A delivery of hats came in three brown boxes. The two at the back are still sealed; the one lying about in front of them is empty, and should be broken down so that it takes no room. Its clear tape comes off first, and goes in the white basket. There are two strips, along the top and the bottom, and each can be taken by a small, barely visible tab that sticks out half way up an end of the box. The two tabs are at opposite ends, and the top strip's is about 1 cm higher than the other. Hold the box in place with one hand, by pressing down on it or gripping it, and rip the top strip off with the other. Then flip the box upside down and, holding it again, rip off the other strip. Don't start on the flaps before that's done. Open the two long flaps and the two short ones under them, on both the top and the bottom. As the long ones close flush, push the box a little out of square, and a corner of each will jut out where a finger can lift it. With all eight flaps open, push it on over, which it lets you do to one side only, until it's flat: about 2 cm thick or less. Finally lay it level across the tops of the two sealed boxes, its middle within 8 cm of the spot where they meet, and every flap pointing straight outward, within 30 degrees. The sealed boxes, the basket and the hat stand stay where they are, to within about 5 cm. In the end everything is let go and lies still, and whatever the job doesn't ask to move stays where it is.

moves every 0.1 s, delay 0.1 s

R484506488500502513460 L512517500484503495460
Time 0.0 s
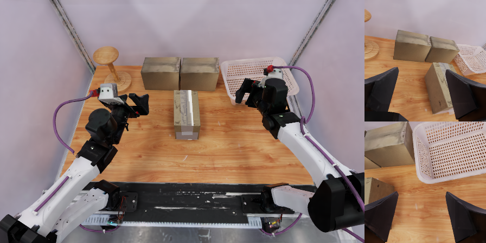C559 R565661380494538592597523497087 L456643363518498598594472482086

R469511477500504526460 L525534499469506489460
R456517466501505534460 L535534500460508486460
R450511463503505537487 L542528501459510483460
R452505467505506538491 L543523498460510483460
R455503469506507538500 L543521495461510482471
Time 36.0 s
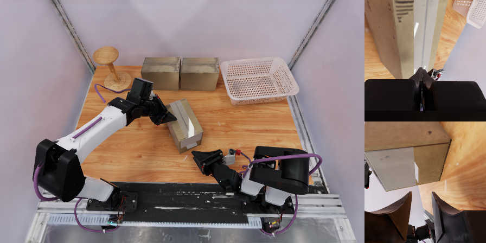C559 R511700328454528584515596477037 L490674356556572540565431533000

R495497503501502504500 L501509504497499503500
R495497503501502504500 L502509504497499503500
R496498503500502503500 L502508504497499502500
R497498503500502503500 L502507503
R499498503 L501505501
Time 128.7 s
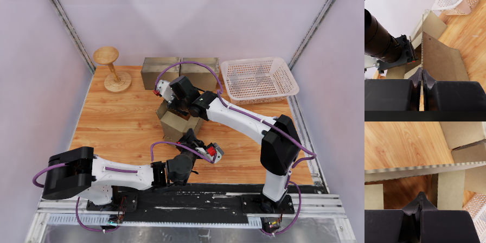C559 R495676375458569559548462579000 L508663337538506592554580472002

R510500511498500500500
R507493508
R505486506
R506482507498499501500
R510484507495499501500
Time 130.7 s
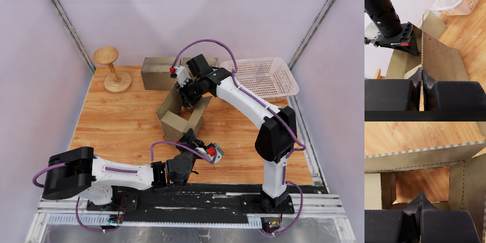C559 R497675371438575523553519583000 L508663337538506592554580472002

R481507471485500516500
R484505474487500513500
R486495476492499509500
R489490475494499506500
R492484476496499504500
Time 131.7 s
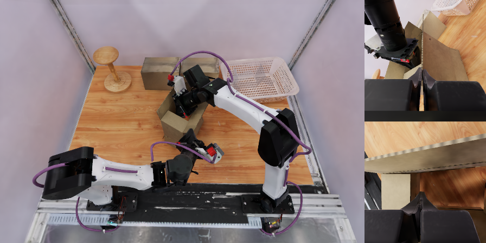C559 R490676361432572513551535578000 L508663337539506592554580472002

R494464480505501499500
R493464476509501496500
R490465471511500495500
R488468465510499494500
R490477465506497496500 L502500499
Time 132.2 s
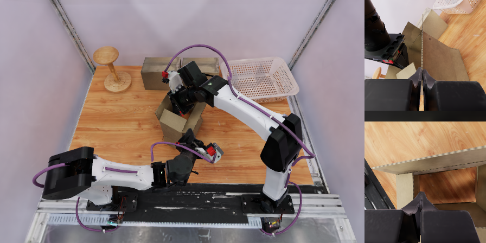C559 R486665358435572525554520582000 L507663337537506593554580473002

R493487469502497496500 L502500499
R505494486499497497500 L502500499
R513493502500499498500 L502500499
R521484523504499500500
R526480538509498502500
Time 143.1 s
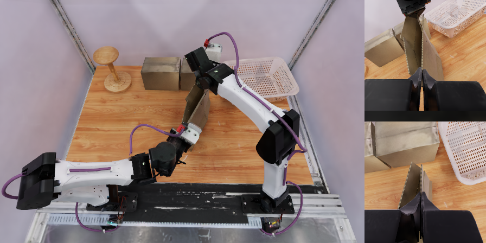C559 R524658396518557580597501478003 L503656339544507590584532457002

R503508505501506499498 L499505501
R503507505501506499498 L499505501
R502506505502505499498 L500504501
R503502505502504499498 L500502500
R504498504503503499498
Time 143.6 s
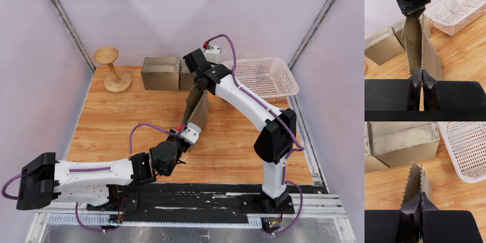C559 R524661396520558579597501475003 L503657339543509590584533456002

R503497503502502499498 L502499500
R502497503 L502499500
R502497503 L502499500
R502497503 L502498500
R502498503 L502498500
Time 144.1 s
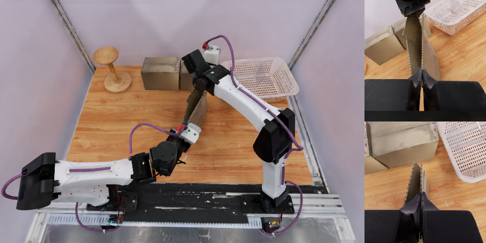C559 R524660396521557579597500474003 L503657339543509590584533456002

R502498502
R501498502
R501498502
R500499502
R500499502
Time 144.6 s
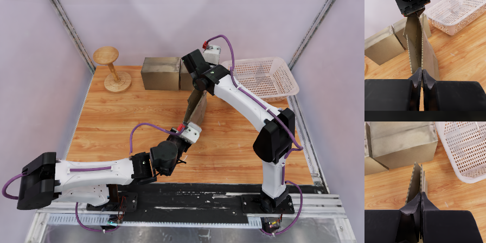C559 R524660396522557580596500473003 L503657340543509590584533457002

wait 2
L500500500500500500514
L500500499500499500508
L497500496500499500507
R496505496497497501498 L495500492500498500500
R492509492495496501498 L492502484
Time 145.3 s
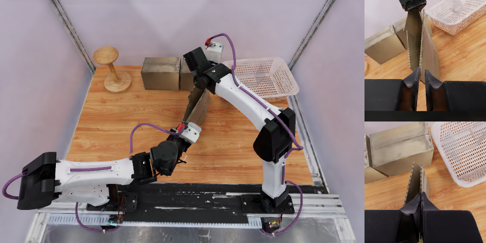C559 R526658399526552581595501469003 L502657339541510591584533458010

R491509491495495501498 L489503477498499500500
R492509492495496501498 L486508478493498497500
R495508493495496501498 L485516482487497496500
R497507493496497500498 L486524490480494493500
R498506494497498499498 L489527494474492491500
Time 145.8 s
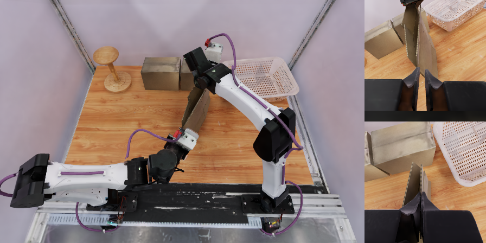C559 R525659398523555580596502472003 L500660332541516590586528456010

R500504496 L493521498472490488500
R500503496 L495518499471490486500
R500502497 L496519501473491488500
R500501498 L497521500476493491500
L498515500482495493500
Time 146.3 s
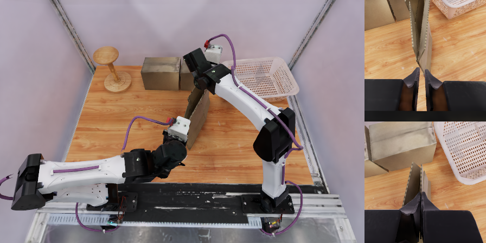C559 R525660397522557579596500473003 L498663333534536587593502463010

L500508501488497495500
R501498500 L500504500493499496500
R501498500 L501502500496500497500
R501498501 L501501499497500498500
R501496501
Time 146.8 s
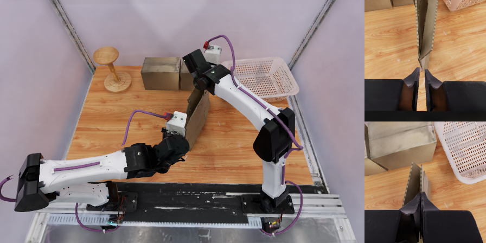C559 R525661397522557579596500473003 L498666333532542585594496466010

R501496501
R501496501
R501496501 L502499500
R501496501 L501499501
R500496501 L501499500
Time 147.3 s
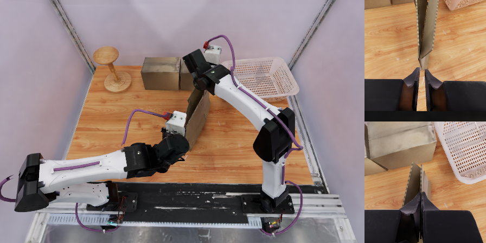C559 R525661397522557579596499473003 L498666333533543584594494466010

R500496501
R501496501
R500496501
R500496501
R500496501
R500497501
R500497501
R500497501
R500497500
R500497500
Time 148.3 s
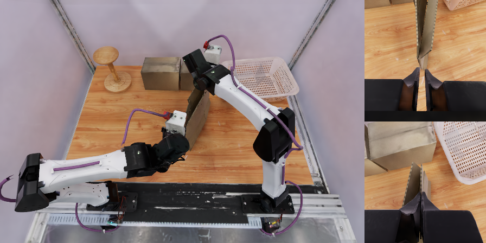C559 R525660397523556580596500473003 L498666333533544584594494466010

R500498500
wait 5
L501500502500501499540
L503500504500501497540
L504501505500502497540
L505501507501502496523
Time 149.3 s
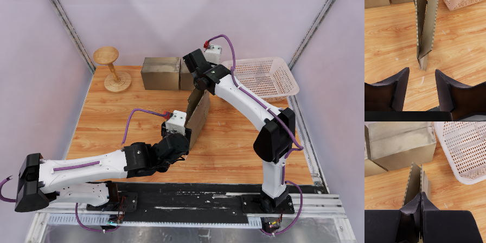C559 R525660397523556580596500473003 L498665334533544584594493467052

L505502507501502496518
L505504507501502496509
L506509510501502497500
L507511513501503498500
L509514516
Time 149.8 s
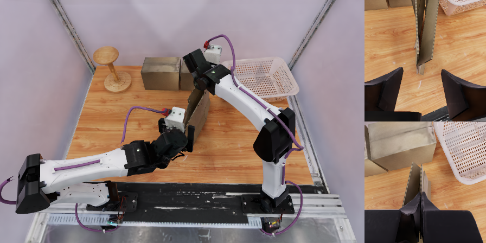C559 R525660397523556580596500473003 L500665337535541584594489467070

L510514518
L511513518
L511513517501502500500
L510512516
L510510515
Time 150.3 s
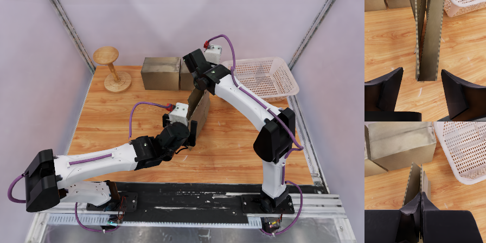C559 R525660397523556580596500473003 L502670344534543584594490467070

L508508516501502499500
L507506516
L506503511
L506499506502502498500
L505496502502502498500
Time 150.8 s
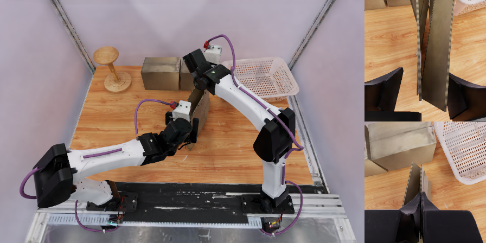C559 R525660397523556580596500473003 L503674349533544583594491467070

L504496502502502498500
L504497502
L504497502
L503497501
hold
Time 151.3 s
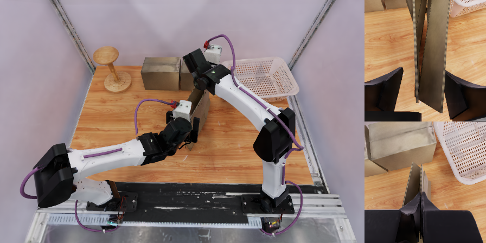C559 R525660397523556580596500473003 L504673349535542584593490466070

hold
L499502500
L498503500
L498504499
L498504499
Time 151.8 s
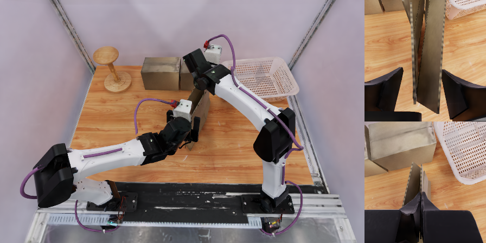C559 R525660397523556580596500473003 L505673349536541584593489465070

L498503499
L499502499
hold
hold
R500500500501503502498 L500500500500499500460
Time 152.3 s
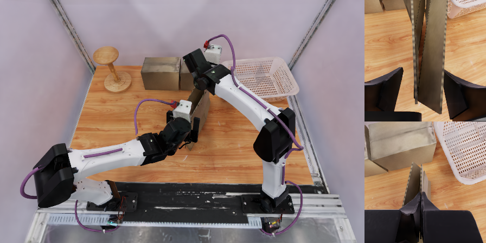C559 R525660397523556580596500473003 L505673349536542584593490465070

R501500500502506504498 L500500500500499500460
R500500500502508505498 L500500500500499500460
R500502500502509505498 L500500500500500500468
R499503500501508505498 L500500500500500500472
R498507500501507504498 L500500500499500500486
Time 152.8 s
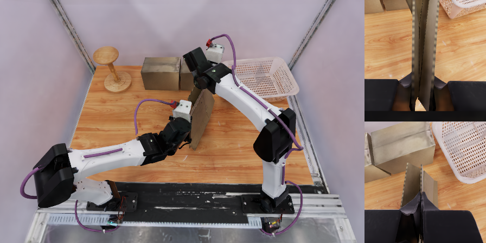C559 R525657398525554580594507467002 L505673349536541584593489465007

R498511499499505502498 L498502499499500501494
R497512500499504502498 L498502499499500502494
R496512500499503502498 L498502499499500502494
R496512500499503502499 L498502499
R496511501499503502498 L499502499
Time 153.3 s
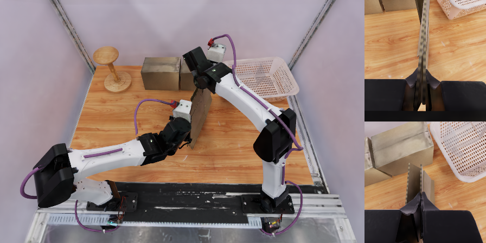C559 R526657397526554580593508465002 L505673349536541584593489465007

R495511501 L499502499
R496509501
R497506502
R498502502 L502496501
R499499502 L503495502
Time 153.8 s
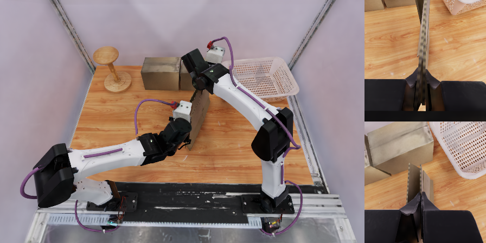C559 R525660397527556578592508463003 L503675349534544583594492465007

R499499502 L503495502
R500499502 L504495502501500497494
R500499502 L504495502501500497494
R500499502 L504495502501500497494
R499499502 L504495502
R500499502 L504495502
R500499502 L503495501
R500499502 L503495501
L503495501
L503495501
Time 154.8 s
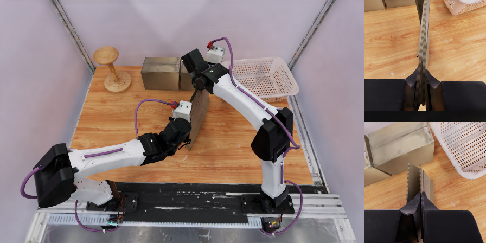C559 R525660397527556579592509462003 L503675349534544583594492466007

L503495500
L503496500
L503496500
L502496501
L502496501
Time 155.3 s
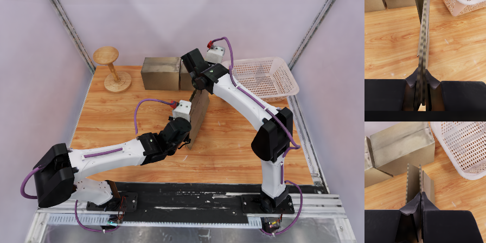C559 R524659397526555579592510462003 L503674349534543583594491466007

R501502499 L502497501
R504499499500500498514 L502497501
R506497498501501497510 L502497501
R507484491505501496508 L501497501
R507475480506499493500 L498502499
R512470466504497492500 L497506497500502505494
R518464456503496493500 L497508496500504507494
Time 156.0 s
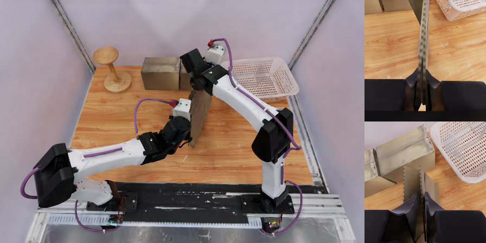C559 R524654397530546583591514460013 L505672350536541584593487466007

R532468451500496494500 L488501496502513513494
R542478450497496494500 L478495496505521519494
R546492451494496493500 L462484498509529523494
R545502453492495492500 L448476499512534526494
R543508456492494491500 L445475500514536528494
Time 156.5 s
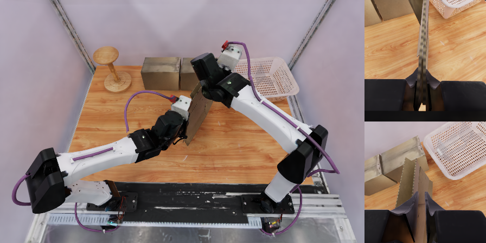C559 R534641381529540587590519461013 L498664352548538579586500448007

R542511458491493491500 L449480499514537530494
R540513461491488490500 L461485502517535530494
R539515464490483490500 L470482506521534528494
R539522466489477489500 L480480508526532525494
R536526468488472489500 L485479510529531522494
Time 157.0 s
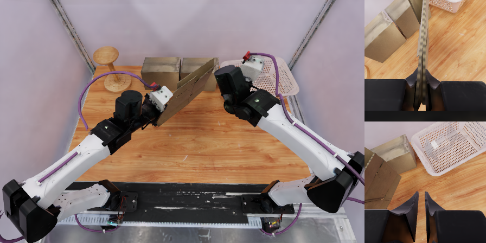C559 R550641369525540588593515467013 L480652359559537572562535430007

R534530469487468488500 L490481512531531521494
R531533470487466488500 L493480515532530520494
R531535471488467488500 L497478521535530518494
R531536471489468489500 L500479526536530518494
R523532476490475491500 L500482533539528515494
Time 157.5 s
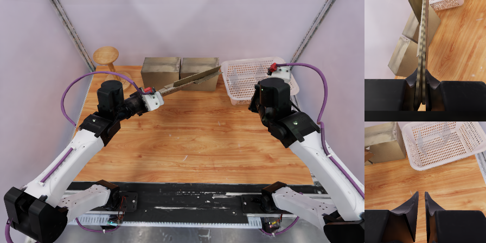C559 R569646360510543590599507485013 L473646368571529564531569434007

R513527481491481493500 L499484537541526512494
R499523487492484495500 L499493544542525509494
R493523490492487496500 L500501549542524508494
R493521491492489497500 L499510551539523508494
R495519491493491497500 L499514551538522508494
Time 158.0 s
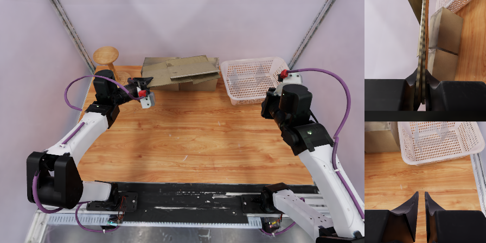C559 R574648358505544590600503493013 L469650390582515555510592462007

R495519491493491497500 L498511549537521507494
R496519491493491497500 L497511547537520506494
R496519491493492497500 L497517542527514504494
R496517492493493497500 L497524538517509503494
R495513492495494498500 L499527532511505502494
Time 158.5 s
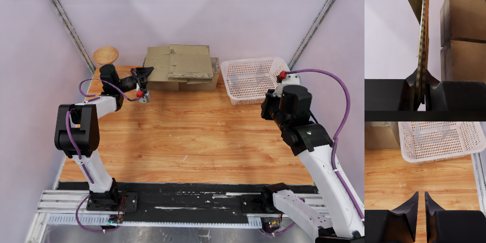C559 R574651357503546588600501496013 L466660412590503544500600493007

R496508494496495499500 L501528529508504501494
R498505496498497500500 L500533527506502501494
R499502498 L499538526504502501494
L499535519
L498529513
